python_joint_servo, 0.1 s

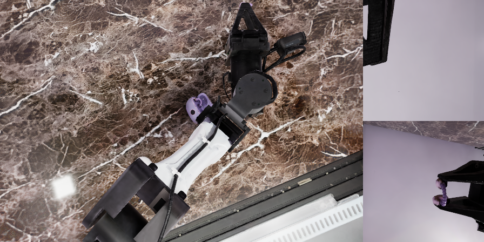R joints 9 117 97 -61 -73 88, 399 -206 215, -2 96 -29, -98 -8 -20, 22. L joints -66 145 99 52 -44 96, 375 -138 173, 93 -36 8, 8 -2 -100, 27. Camera 124 88 753, 17 -7 -98, -38 -93 0
right.servo_j([0.151, 2.046, 1.694, -1.057, -1.268, 1.537])
right.gripper.move(0.022)
left.servo_j([-1.147, 2.525, 1.732, 0.915, -0.761, 1.677])
left.gripper.move(0.027)

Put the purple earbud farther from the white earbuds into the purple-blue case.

right.gripper.move(0.023)
left.servo_j([-1.133, 2.576, 1.838, 0.991, -0.765, 1.721])
left.gripper.move(0.023)
